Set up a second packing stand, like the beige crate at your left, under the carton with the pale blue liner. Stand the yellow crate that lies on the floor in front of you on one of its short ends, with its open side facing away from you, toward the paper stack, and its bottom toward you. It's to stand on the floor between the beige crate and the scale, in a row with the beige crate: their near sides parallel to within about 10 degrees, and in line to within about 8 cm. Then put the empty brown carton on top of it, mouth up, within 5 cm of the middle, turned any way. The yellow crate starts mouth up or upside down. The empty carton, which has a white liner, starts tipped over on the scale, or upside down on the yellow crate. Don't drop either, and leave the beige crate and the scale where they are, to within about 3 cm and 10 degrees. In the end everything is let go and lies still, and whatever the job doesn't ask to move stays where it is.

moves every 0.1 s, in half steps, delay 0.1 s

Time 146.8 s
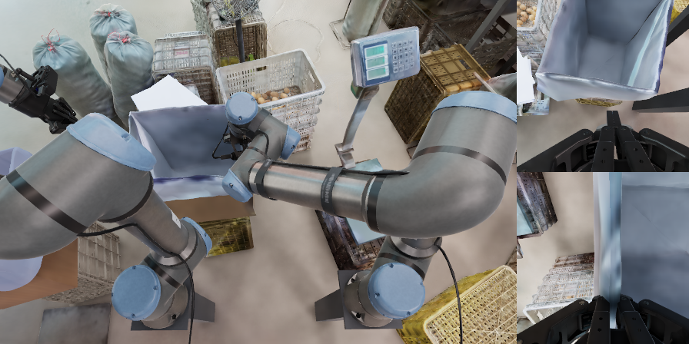C562 R483710393496595530401500486006 L372671379546589501530486406001

R493502504
R493500504
R495502503500496500495
R493500504
R493502504
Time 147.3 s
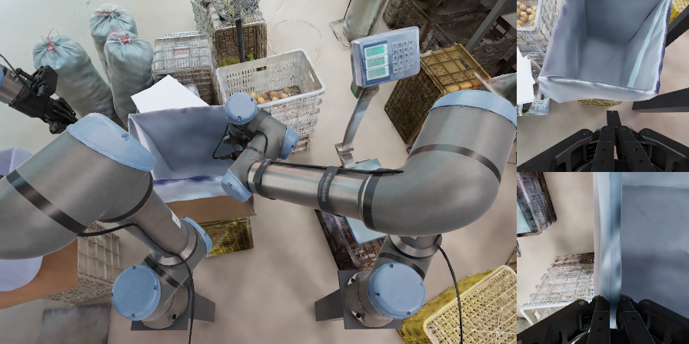C562 R482711394495595530401500484006 L372671379546589501530486406001

R493502504
R494502505500498500495
R494500505
R494500505499496502495
R493502502
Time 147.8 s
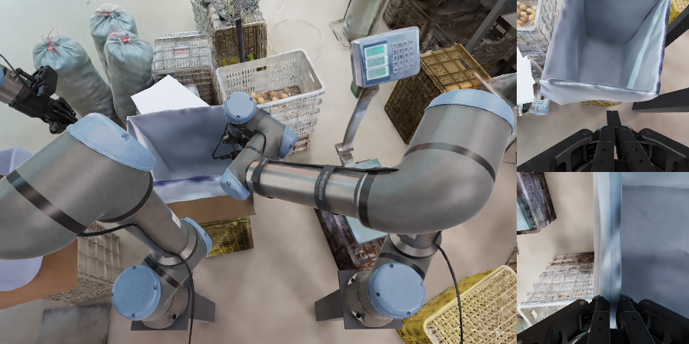C562 R481711394495595530402501482006 L372671379546589501530486406001

R493500502
R496502501
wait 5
R498502499
R500504500
R500506500
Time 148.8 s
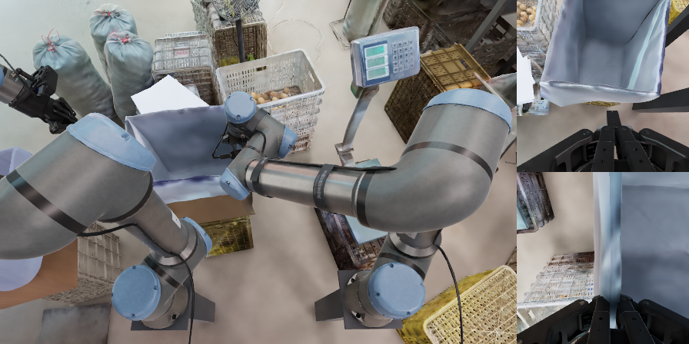C562 R480712395494595530402500482006 L372671379546589501530486406001

R502506499
R502506499
R502506499
R502508501
R502508501
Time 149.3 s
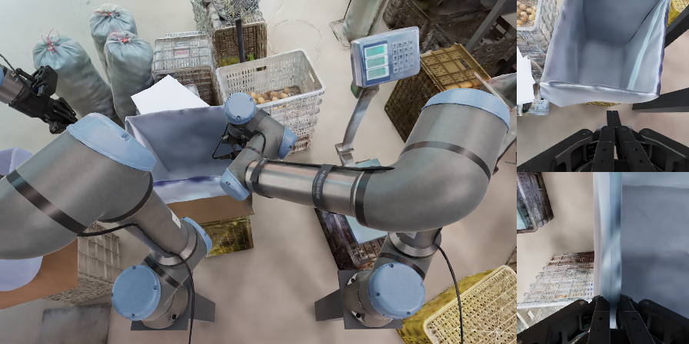C562 R480713395494595530402499482006 L372671379546589501530486406001

R502506499
R502506499
R502506499
R502506501
R502508499
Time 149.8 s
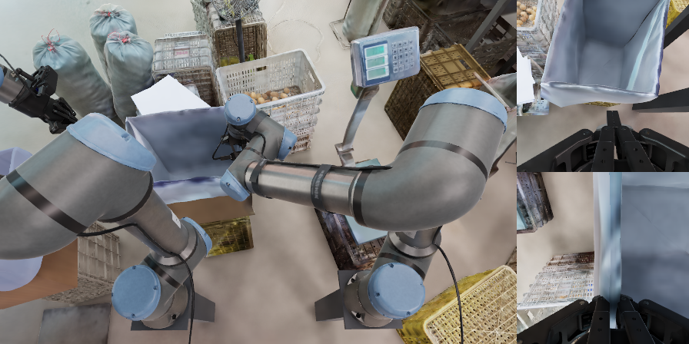C562 R480714395494595530402499482006 L372671379546589501530486406001

R502506499
R502506499
R502506501
R502508501
R502508499
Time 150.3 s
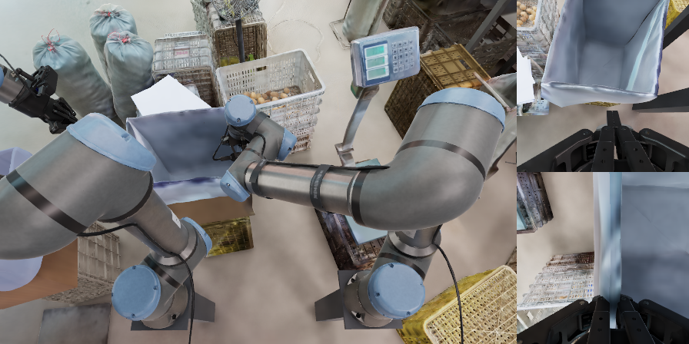C562 R480715395494595530402499482006 L372671379546589501530486406001

R502506499
R502506499
R502506501
R502506501
R502508499
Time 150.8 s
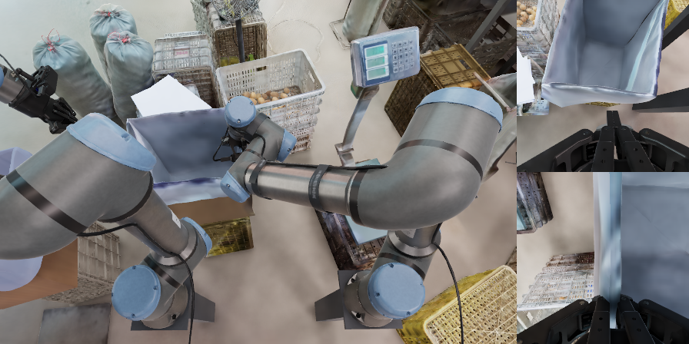C562 R480716395494595530402499482006 L372671379546589501530486406001

R502506499
R502506499
R502506501
R502508501
R502508499
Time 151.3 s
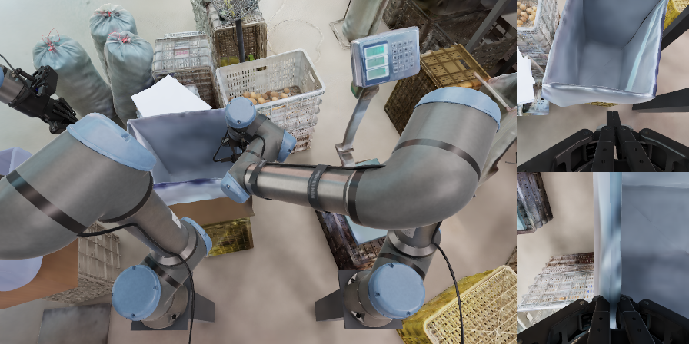C562 R480717395494595530402499482006 L372671379546589501530486406001

R502506499
R502504499
R502506499
R502506499
R502508499
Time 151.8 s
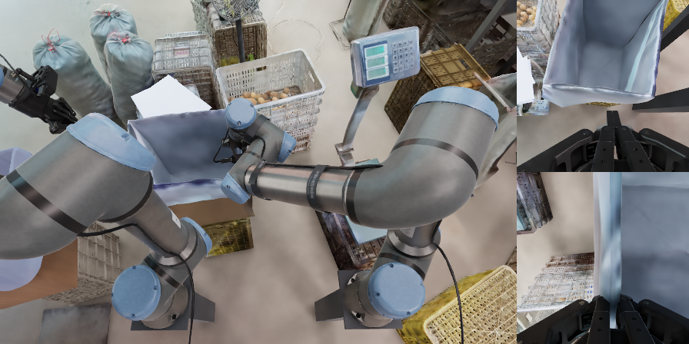C562 R480718395494595530402500482006 L372671379546589501530486406001

R502506501
R502506501
R500506500
R502506501
R502508501
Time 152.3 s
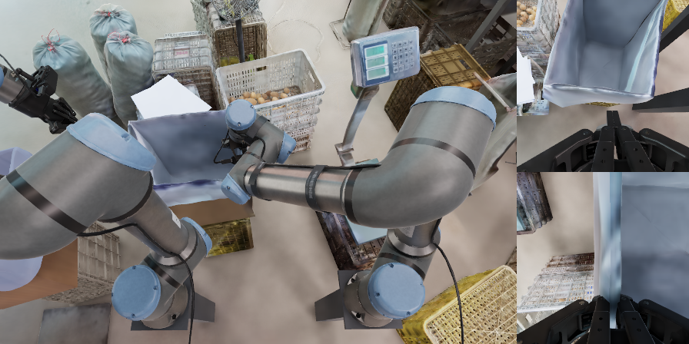C562 R480719395494595530402500481006 L372671379546589501530486406001

R502506499
R502506499
R502504499
R500506500
R502508501
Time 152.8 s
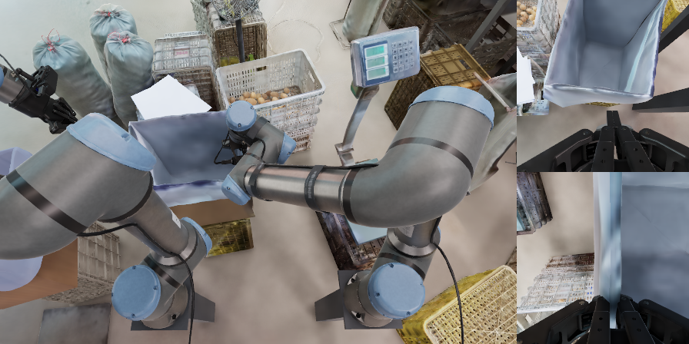C562 R480720395494595530402499482006 L372671379546589501530486406001

R502506501
R502504499
R502506499
R502508499
R502508499
R502506499
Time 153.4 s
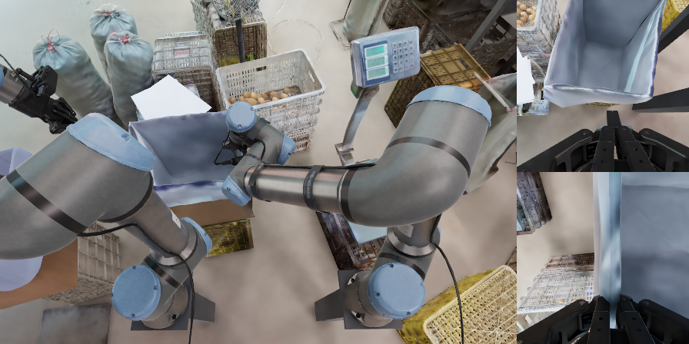C562 R480721395494595530402499482006 L372671379546589501530486406001

R502508499
R500500500
hold
R502498499
hold
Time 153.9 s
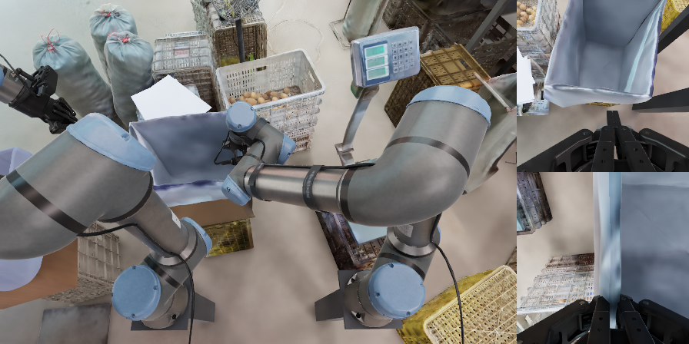C562 R480721395494595530402500482006 L372671379546589501530486406001

hold
R500500500500500500540
R500500500500500500540
R500500500500500500540
R502500501500500500536
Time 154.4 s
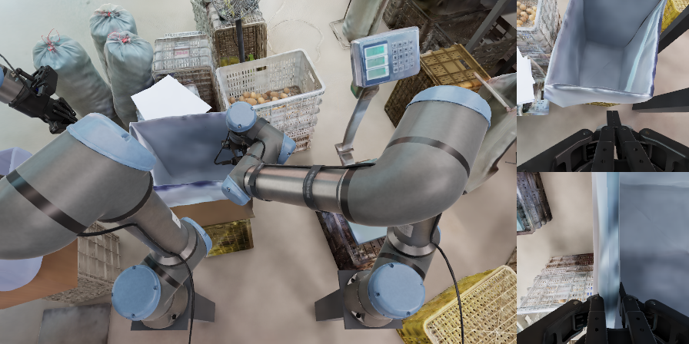C562 R480721395494595530402500482022 L372671379546589501530486406001

R502500501500500500525
R502500501500500500513
hold
hold
hold
